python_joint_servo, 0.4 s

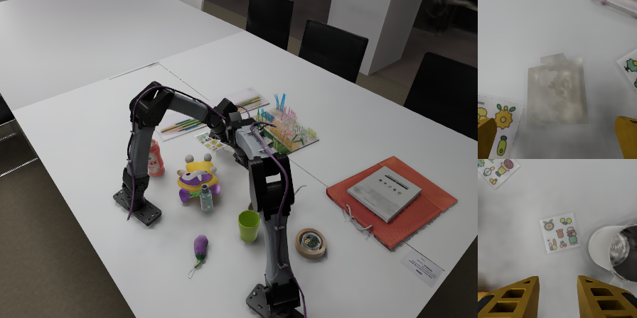R joints 54 118 106 -63 21 57, 316 20 149, 43 -3 -90, -10 -99 -2, 27. L joints -10 111 70 -18 -6 -13, 455 247 55, 51 2 -86, 8 -100 3, 93. Camera -357 -445 956, 57 45 -69, 62 -78 0
right.servo_j([0.934, 2.061, 1.848, -1.105, 0.371, 0.993])
right.gripper.move(0.027)
left.servo_j([-0.182, 1.936, 1.221, -0.323, -0.111, -0.232])
left.gripper.move(0.093)

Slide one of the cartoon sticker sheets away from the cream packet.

right.servo_j([0.920, 2.043, 1.814, -1.102, 0.359, 0.973])
right.gripper.move(0.025)
left.servo_j([-0.191, 1.921, 1.204, -0.274, -0.165, -0.242])
